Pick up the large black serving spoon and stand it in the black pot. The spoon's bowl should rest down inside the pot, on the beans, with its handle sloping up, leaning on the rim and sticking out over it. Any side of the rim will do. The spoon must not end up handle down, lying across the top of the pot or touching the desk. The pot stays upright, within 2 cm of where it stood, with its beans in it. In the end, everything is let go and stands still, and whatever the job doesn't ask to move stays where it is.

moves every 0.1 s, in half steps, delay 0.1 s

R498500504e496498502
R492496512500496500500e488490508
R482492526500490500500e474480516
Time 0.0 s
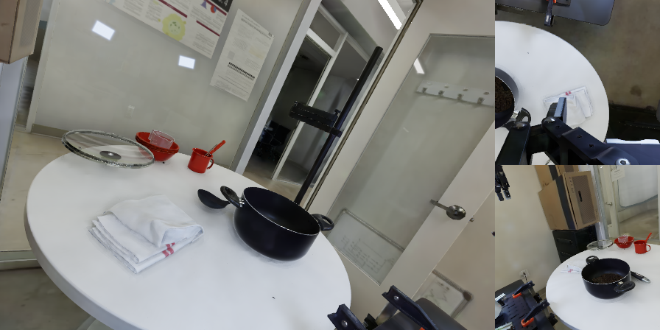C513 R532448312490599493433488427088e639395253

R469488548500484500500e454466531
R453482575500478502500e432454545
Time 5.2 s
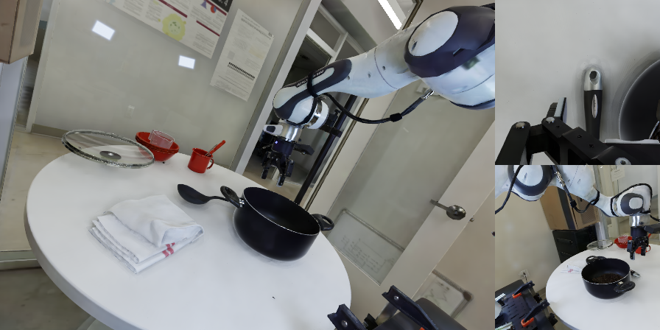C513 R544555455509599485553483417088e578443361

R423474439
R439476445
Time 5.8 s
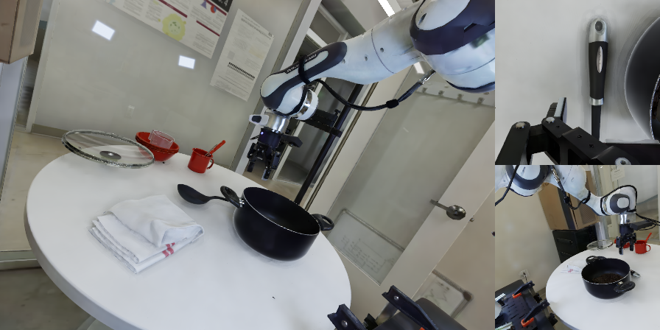C513 R528552446507599487554485417088e573438357

R437486441
R437488441502504502500
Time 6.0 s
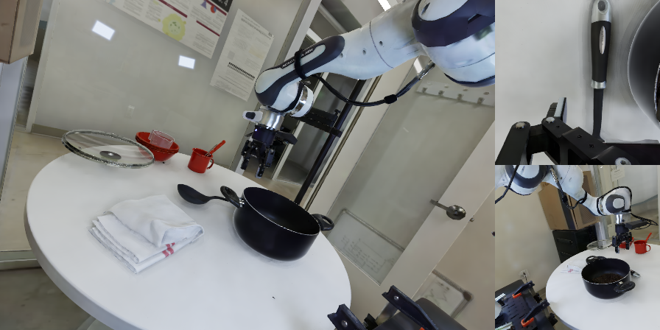C513 R521552442507599488554486417088e570436355

R431492439
R443492447
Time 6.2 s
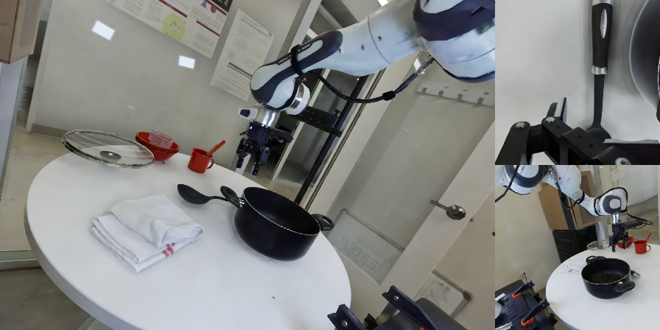C513 R517552440507599488554487417088e569436354

R449496451502504500500
R458500456
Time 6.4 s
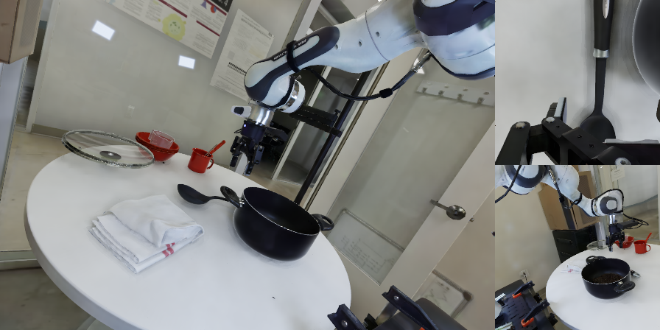C513 R513552437506599489555487417088e567436353

R464502462504506500500
R468502466502506500500
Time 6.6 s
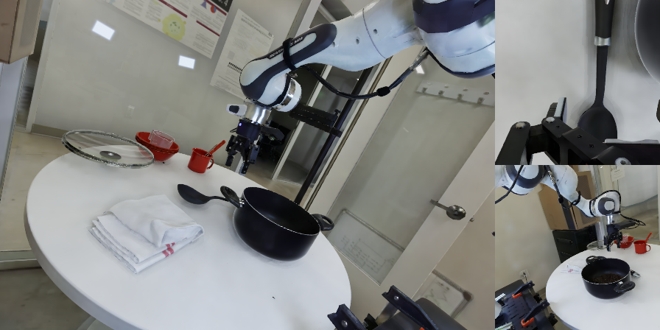C513 R509553434506599489554487417088e565435352

R474502470
R478500474
